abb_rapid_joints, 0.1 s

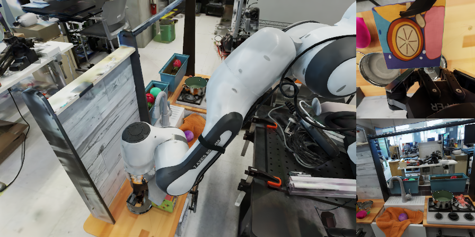R joints 19 74 5 -68 -13 145 36, 670 279 186, 5 -1 -100, 9 100 0, 36. Camera 437 581 883, 25 -71 -66, -94 -34 1
MoveAbsJ [18.8,73.7,5.2,-68.2,-12.5,145.2,35.7], vmax, fine, tool0;
g_MoveTo 35.6;

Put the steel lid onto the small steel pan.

MoveAbsJ [19.1,76.4,5.0,-65.0,-12.8,146.6,35.4], vmax, fine, tool0;
g_MoveTo 35.2;
